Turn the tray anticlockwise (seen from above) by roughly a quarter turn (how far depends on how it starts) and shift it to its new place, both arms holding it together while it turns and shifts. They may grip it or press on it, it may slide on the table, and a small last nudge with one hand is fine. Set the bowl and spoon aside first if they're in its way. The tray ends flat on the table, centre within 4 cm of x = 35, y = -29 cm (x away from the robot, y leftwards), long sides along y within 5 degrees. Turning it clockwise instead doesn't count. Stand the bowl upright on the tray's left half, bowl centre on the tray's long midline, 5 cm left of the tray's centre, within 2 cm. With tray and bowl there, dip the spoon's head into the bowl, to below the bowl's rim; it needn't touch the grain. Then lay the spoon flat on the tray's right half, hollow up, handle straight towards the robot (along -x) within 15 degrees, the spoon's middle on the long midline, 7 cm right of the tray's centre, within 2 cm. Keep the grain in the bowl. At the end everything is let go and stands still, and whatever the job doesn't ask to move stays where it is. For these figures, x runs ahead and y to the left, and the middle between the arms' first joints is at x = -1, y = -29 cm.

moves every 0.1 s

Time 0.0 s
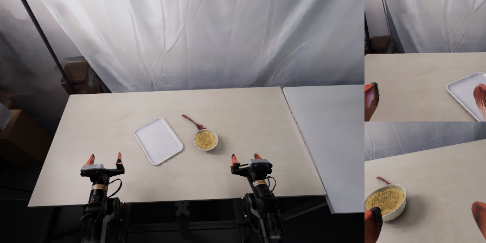C555 R563700344490531595599516505099 L416693343490515598599506509099

R496485504495497497495 L510491506494503492492
R491471509491494494495 L520483513488507484492
R484452521486489490490 L537473524480510474485
R479444531482486487492 L548469533475511468488
R474449545480484485489 L555476537472508469485
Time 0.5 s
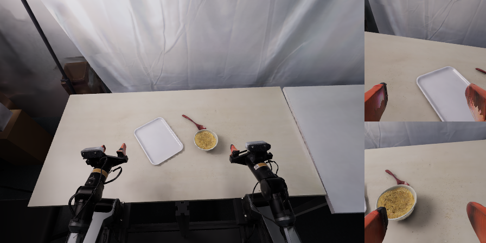C555 R557684352483548586599509515085 L427684351510537592598479498078

R482471533486489489492 L541487526480503479490
R481479538486489488500 L542493527479501482495
R476487548484487487493 L548499531476501484491
R469487562483485486493 L561501535473502483491
R465499566483484486490 L568509531473502484488
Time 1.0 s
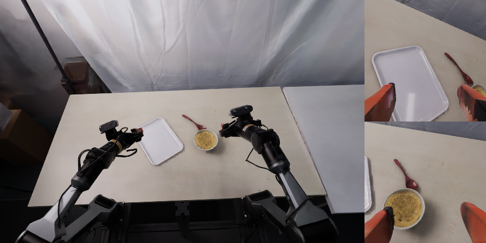C555 R545674372479568570595498531072 L448682365526561575589455507061

R463509566484485486493 L569515527473500486492
R463524562484485486491 L569523521474499489490
R462530559485485487494 L569527517475498491493
R462540553486485487492 L569531511476497493490
R462546549486486487494 L568534506477497495493
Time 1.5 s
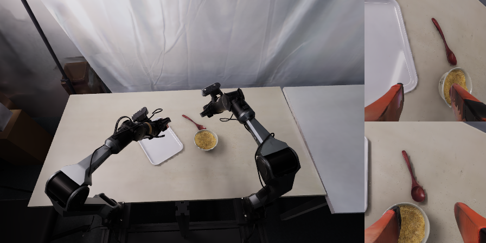C555 R528686398480586548585491551058 L476693375534580550582449526045

R463553542487486488492 L565539500478497497490
R464558537487487488495 L563542495479496499493
R466562530488487489493 L561545490480496500491
R468565526488487489495 L559546487480496501494
R474558519490489491495 L549540487483496501494
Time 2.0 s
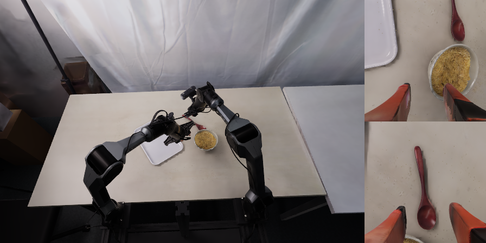C555 R512712413487595529573490567047 L501712373532591527580458544031

R479550514492490492500 L541534487486496501500
R489528507495494495500 L525519491492498501500
R496511503498496497500 L513508494496499500500
L505501497
R501497500 L503499498
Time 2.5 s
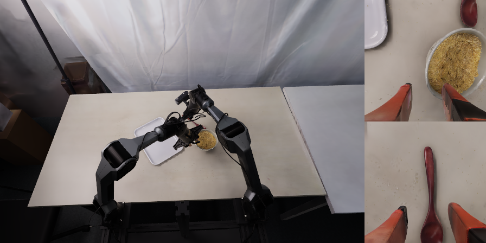C555 R508723415490597522568490572045 L509719371531593520579463549029

R501498499 L503499498
R501499499 L503499498
L502500498
L501501498
hold
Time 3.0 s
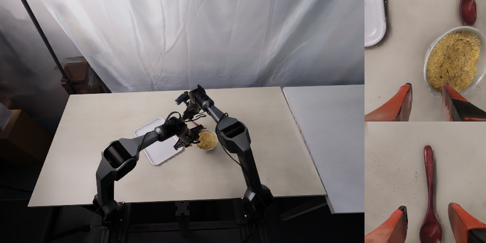C555 R508723415491597522568490573045 L509719371531593519579463549029

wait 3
R501511504499500499493
R501523508498501499493
R502538511497501499489 L503512502
R504548512496501498492 L506524504
R505543509 L509531505
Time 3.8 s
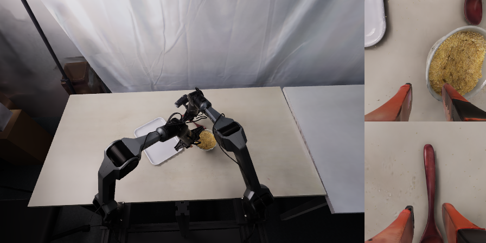C555 R508733417493598519567491574031 L510723371531593518579464550029

R505535505 L509533506
R504525503 L507529505
R504522501 L505524504
R504521501 L504518503
R503520501 L503515502
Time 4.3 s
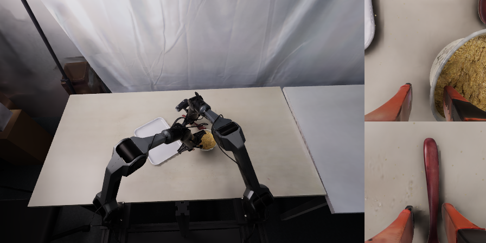C555 R508742417493598519567491573031 L513733373531593518579464550029

R503515501500501500469 L501509501501500500471
R503511501500501500469 L500505501501500500471
R503508501500501500485 L499503500500500500486
R503507500500501500491 L497505499500500501495
R503507500500501500491 L497505499500500501495
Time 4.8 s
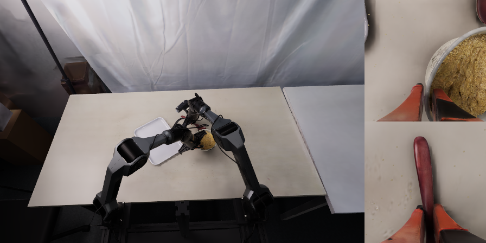C555 R508743418493598520567490573009 L514734373532593519579463549005

R503507500500501500491 L497505499499500501495
R502493502 L498490500
R501479505 L500476502
R501470504 L500467502
R501465502 L502458503
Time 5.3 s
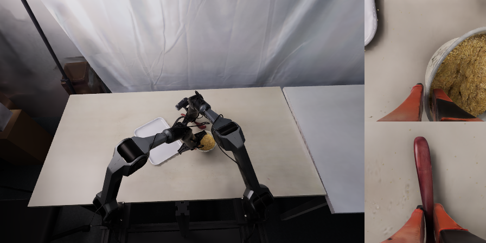C555 R508739419493598520567490573009 L513733371528595514580469551005

R501475500 L504462506504500497495
R501482500 L507466509506500495495
R501487500 L509469512507500494495
R501490501 L509472512507500494495
R501490501 L509472512507500494495
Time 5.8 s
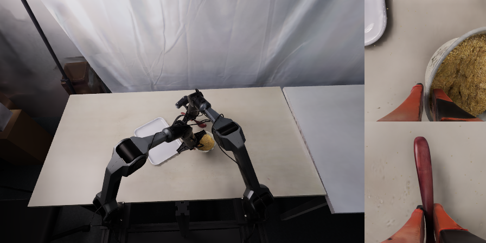C555 R508736419493598519567491573009 L512730370526596513581471551005

R501490501 L510472511507500494495
R500491501 L509476510506500494495
R500494501 L506484507504500496495
R500497500 L503493504502500498495
L501499502
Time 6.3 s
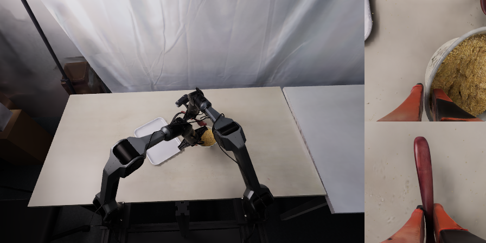C555 R508733419493598520568490573009 L514724372530594518580465549005

hold
hold
hold
hold
hold
R521501492499491500491 L502501489500505500495
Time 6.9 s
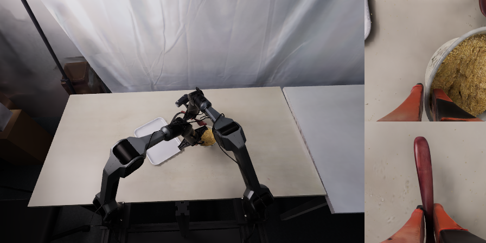C555 R509733419493598519567490574009 L514723373531593518580464549005

R541501485499483500491 L505502478500511500495
R561501480501475501491 L508503463500519500495
R569500479502471502491 L512504450499524500495
R571500478502468502491 L514504443498527500495
R571500477502467502491 L514504443498528500495
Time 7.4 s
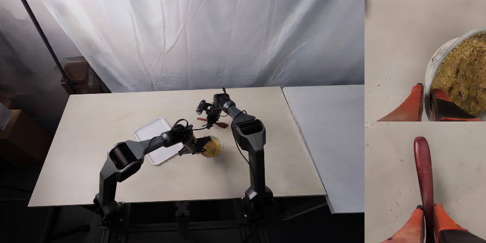C555 R537733409487598513537493592009 L517724359534593510590464525005

R571500476502467502491 L512509448499525500495
R571501475502467502491 L510514452499523500495
R556511480502473501491 L505522467498515500495
R541521483501479501491 L502526481498508500495
R519524490500488501491 L501524490498502500495
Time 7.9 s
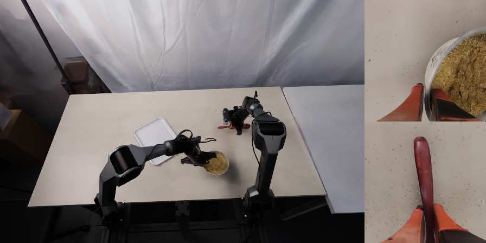C555 R564735401481598508500492600009 L521729346537593502593463502005

R505523496500494502491 L500523494
R498521499 L499517494
R497519500 L498512494497500501495
R497514500 L498509493497500501495
R498510499 L498508493497500501495
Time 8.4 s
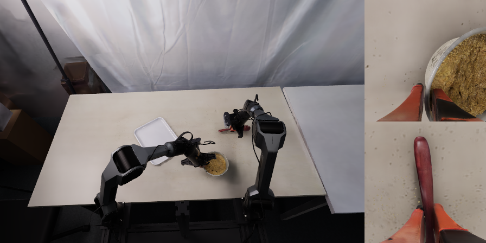C555 R564740401480598508497491600009 L521732346538593502593462503005

R497508499 L498508493497500502495
R497507499 L498507493497500502495
R497507499 L497507494497500502495
R498507499 L498505495
R498506499 L498503496
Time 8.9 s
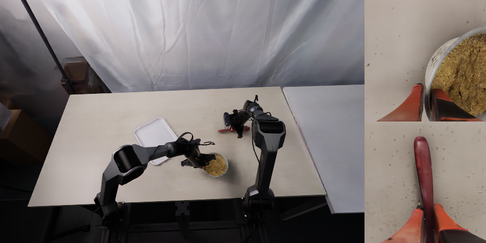C555 R564742401479598508497491600009 L521734345537593501593463504005

R498503499 L499501497
L499501497
L499501497
L499501498
L499501498
L499501498
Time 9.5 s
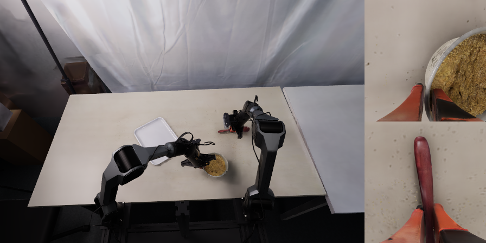C555 R564742401479597508498492600009 L521734345537593501593463504005

L499501498
hold
hold
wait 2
R500499500500500500527 L499500500500500500525
R501498500500500500527 L499499500500500500525
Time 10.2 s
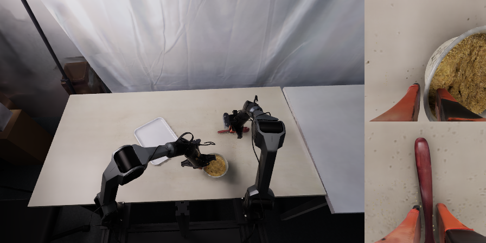C555 R564742401479597508497492600025 L521734344537593500593463504020

R501483500500500500519 L496484500500500500517
R501468500 L492470501
R485460495499511501500 L480462509501500501500
R470459490498523502500 L468462517502501502500
R452474483497536503500 L451481531502502504500
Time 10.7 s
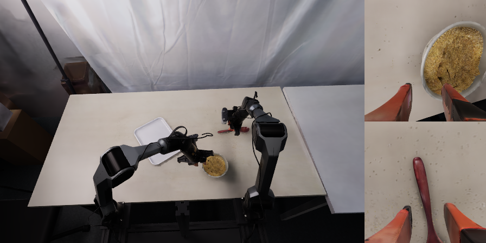C555 R558731399479597510513493599035 L516721345538593499593463502029

R441488477495543504500 L439498541503503506500
R440497478496546504500 L431511544503504508500
R443498482497546504500 L428515543502504508500
R447497485498544504500 L428514543502505508500
R450496486499542504500 L429513542502505507500
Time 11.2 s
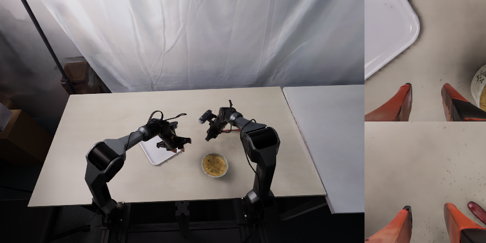C555 R532731388482597514567502574035 L489722363531595501595469497029

R451496486499541504500 L429513542502505507500
R452496486499540504500 L428514541502506508500
R453496487499539504500 L427517540501506509505
R453496488499539504500 L428516542501506509505
R451495489499540504500 L429515542501505508500
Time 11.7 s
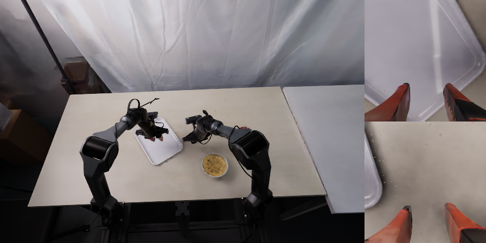C555 R511731380487597519596507528035 L461725380523597502597477489033

R449498487498541504500 L428515542501505508500
R453499486498539503500 L428515541501505508500
R457500486498536503500 L428515541501505508500
R475499493499524501500 L436514535501505507500
R490498499500512500500 L445513529500504506500
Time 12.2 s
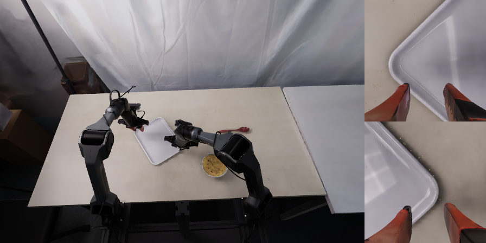C555 R493731373492598521598512482035 L435729397516599504597485482033

R501498503500504499500 L465510515499502504500
R503498504 L480508505498501503500
R502498504 L490507500
R502497504 L493507499
R502498504 L494507499
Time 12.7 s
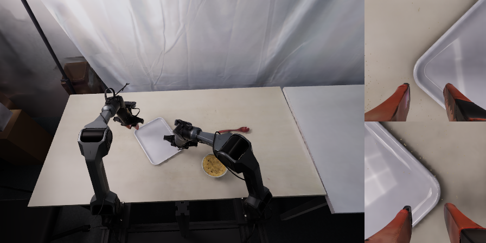C555 R492731374493598521597511480035 L429730400514599504597487481033

R502499503 L494506499
R502499502 L495505499
L496503499
L498501500
hold
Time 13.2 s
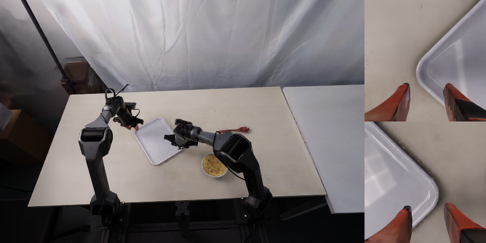C555 R493731374493598521597511480035 L428731400513599502597488480033

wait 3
R503509502 L497510501
R507519503500501500500 L494520501
R508526501 L494525500
R506528499 L496526498
R503524498 L499523498
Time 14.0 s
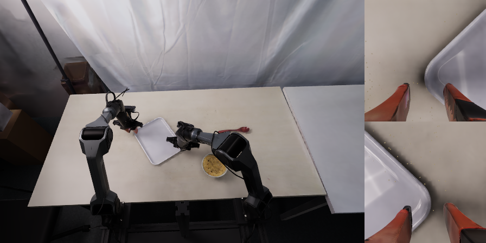C555 R495738374495598520597510479035 L426738399513599501597488481033

R502520499 L501520498
R501517499 L502517499
R500515499 L502515500
R500512500 L502512500
R500510499 L502513499
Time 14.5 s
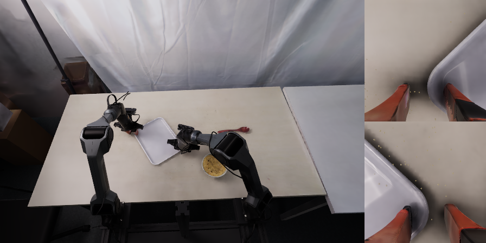C555 R496743375494598521597510479035 L426742399513599502597488480033

R500508498500500500464 L502512498500499499466
R500508498500500500464 L501511497500499499466
R503509496499501499480 L498511496499500500481
R505510495498500498489 L496512496499501501486
R505510494498500498489 L496512496499501502487
R505510494498499498489 L496511496499501502487
R505510494498500498490 L496511496
R505510494498500498490 L496511496
R505510494498500498490 L496511496
R505510494498499498490 L496511496
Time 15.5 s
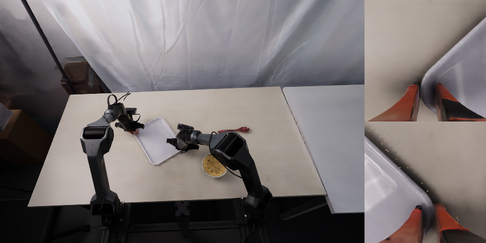C555 R494742376492597523597513478012 L428742400515599503597486483014

R505510494498499498490 L496511496
R505510494498500498490 L496511496
R505510494498500498490 L496511496
R505510494498500498490 L496511496
R508498501498496498490 L500499494499498502490
R511486508498492498490 L505486491499495502490
R521483517498485498490 L510484483499488502490
R529482523499481498490 L515482477500485501490
R532487527500479499490 L520485475502483501490
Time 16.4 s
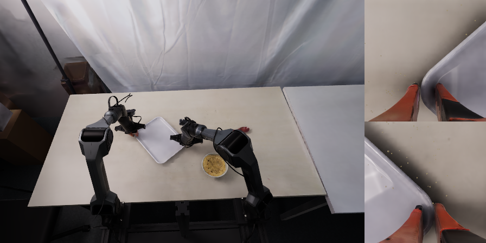C555 R500739381490597520599512494012 L430740394514599503599486502013

R531492528500478499490 L523489473502483501490
R529495527500478500490 L525493472501483502490
R527496527500478500490 L526494472501483502490
R524498526500478500490 L528495471502483502490
R522498526500478501490 L529495470502483502490
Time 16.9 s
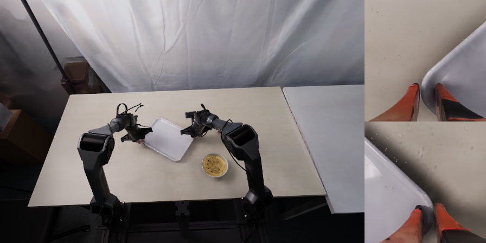C555 R511738392485598514596511525012 L441739383510599507594488533013

R520498525501478501490 L531495469501482501490
R518498524501477501490 L532495469501482501490
R515497523501477501490 L534495467501482501490
R513496523502477501490 L535495467501482501490
R511496521502477501490 L537496466501482501490
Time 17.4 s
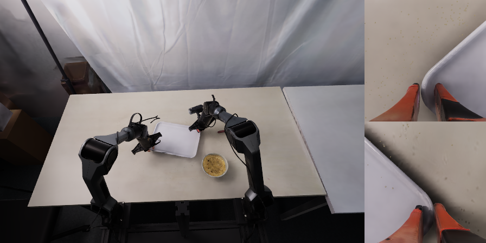C555 R519738401481598507584513553012 L455738371506599510579489560013

R509496520502477501490 L538496466501482501490
R505500517502481501490 L533500471501485501490
R502503513502484501490 L527503477501489501490
R499505509502490502490 L516505486501495501490
R497505506503495502490 L508506492
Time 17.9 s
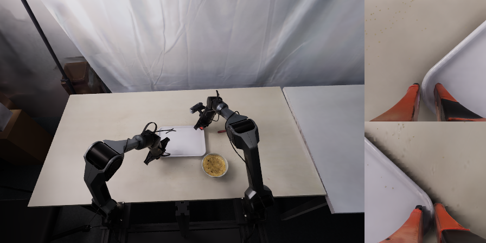C555 R522740406479598501571514569012 L465739362503599512565489576012

R496504505503497501490 L503506495500503501490
R496503505503498501490 L502506496500504501490
R496501504503498501490 L502504496500504501490
R495501504503498501490 L502502496500504501491
R495500503503499501490 L502502496500504501491
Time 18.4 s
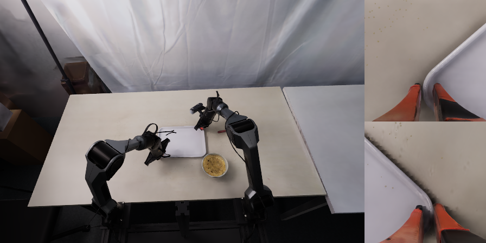C555 R523742406479598502570514570011 L465741362502599512564489576010

R495500503503499501490 L502501496500504501491
R495500503502499501490 L502501496500504501491
R495500503 L502501496499504501491
R495500503 L502501496499504501491
R496500503 L502500496500504501491
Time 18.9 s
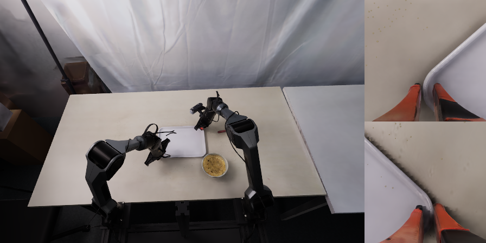C555 R522742406479598502570514570011 L466741362502599513564489576010

R497499503 L502500497500504501491
R498499502 L502500498500503500491
R498499502 L501499499
R498499502
R498498502
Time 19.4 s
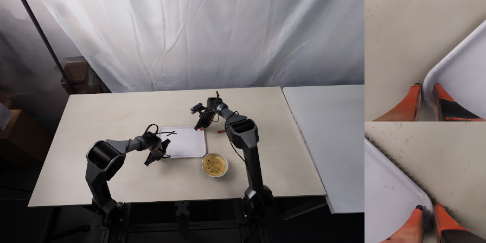C555 R522742406479598502569514571011 L466741362502599512566489574010

R499498502
R499498502
R499499502
R499499502
R499499502
R499499501
R499499501
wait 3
R500497501501500500526 L501498500500500500527
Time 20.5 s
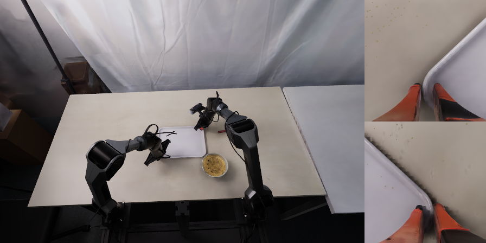C555 R522742407478598503569513571014 L466741362502599512568489572013

R500495501501500500526 L501496500500500500527
R503480498499504500518 L500483501500497500519
R509468491496507499500 L498471504500493499500
R524469486496525498500 L516466501500503495500
R537477481497541497500 L535466497500514492500
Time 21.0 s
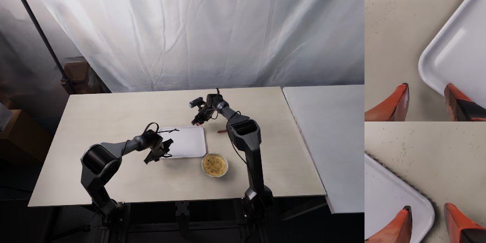C555 R521731409477596514580511559035 L470733359504599512578489562035

R547490480497552496500 L552472492500525489500
R550498482497556496500 L560476490500529487500
R550500483498556497500 L563478489499531486495
R549499482498556496500 L564480489499532487495
R549499482498556496505 L563483488498532488495
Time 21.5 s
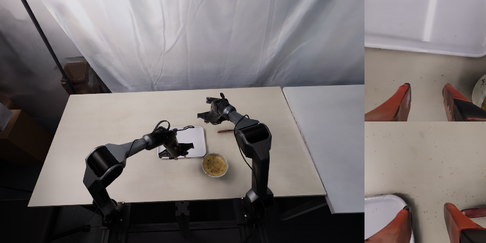C555 R536727407495596529598510485036 L496724353525597504596474513031

R550499481498556496505 L562484488498532488500
R550499480498557495500 L553486491497526490500
R551499478497558495500 L544488494497521492500
R552498476496559494500 L525493500497509495500
R553497475496560494500 L511497505497500498500
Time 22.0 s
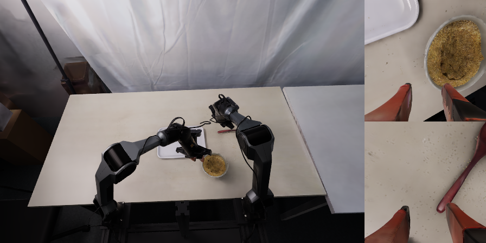C555 R550724405518594528557514419039 L515719347535593490589464473029

R554496476496559494500 L502500508497494499500
R554498476496559493500 L500500510497492500500
R542502478494540493500 L500500510497491500500
R530504480493521494500 L500500510497491500500
R520504483491507494500 L500500508498492499500
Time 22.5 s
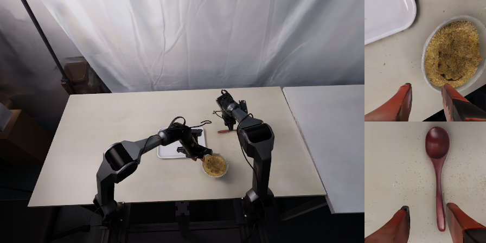C555 R560721403530594517504517402039 L516719348535593489589463474029

R517505484491503494500 L499500506498494500500
R517505484491503494500 L499500504499496500500
R517505483491503494500 L500500502
R515504486492502495500
R510503489495502497500
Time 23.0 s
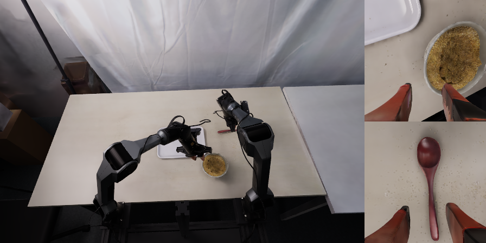C555 R564722400534593512502511401039 L515719349536593490590463479029

R505502493497501498500
R502501496
hold
hold
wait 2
R494512502497499500500
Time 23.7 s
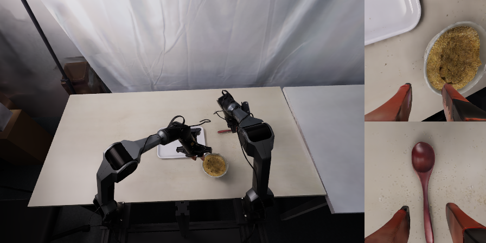C555 R565723399536593509502509400039 L515719349536593490590463479029

R490524504495498500500
R485536506493497500491 L504512502
R481541507492496501491 L507524503
R484536505495497502494 L509532501
R488530502498498502500 L508535498
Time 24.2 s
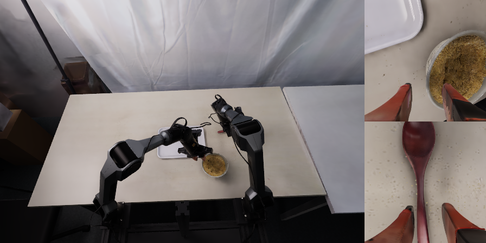C555 R561737399537593500505498400030 L517726351536593491591463480029

R493522502 L507530495
R495519501 L506525494
R496516501 L504520494
R496514502 L502517495
R496509503501499501470 L501511496499501500471
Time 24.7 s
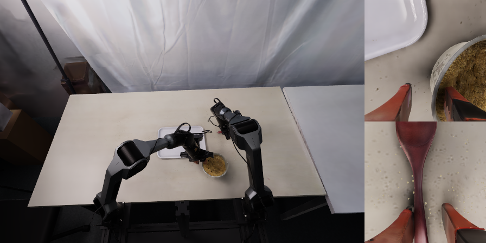C555 R561743399537593501506498400022 L520734350537593491590462480022

R496507503501499501470 L500507496499501500471
R497507500500500501486 L499504496499501501486
R496507500500500501490 L496507496
R496507500500500501490 L496506497
R496507500500500501490 L496506497
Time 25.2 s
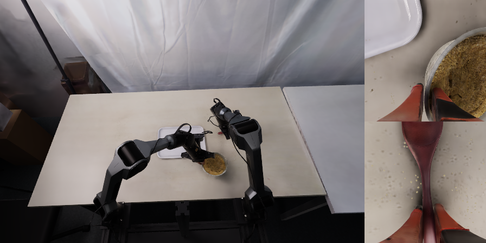C555 R561743399537593501506499400011 L521734350538592491590461480005

R496493502 L497492498
R497478504 L499478499
R497470504 L500468500
R498464503 L502460500
R498471503 L506463502502500497496
R499479503 L509467505504499494496
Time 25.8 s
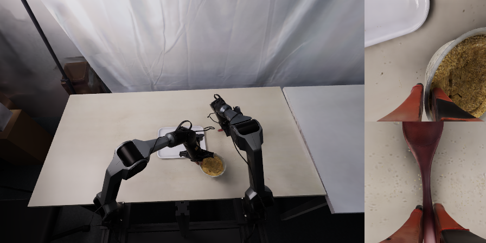C555 R560737400537593500506497400011 L518730348530594486592467480005

R499486502 L510472506504499494496
R499488502 L509475505503499494496
R499489503 L509476505503500494496
R499489503 L509477504503500494496
R499490502 L508480504503500495496
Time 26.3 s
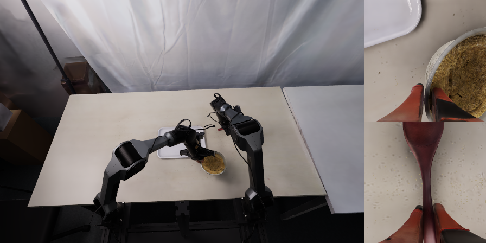C555 R560735400536593500506498400011 L519726349533594488591465479005

R500494501 L506487502502499496496
R500497501 L503494501
L502499500
hold
hold
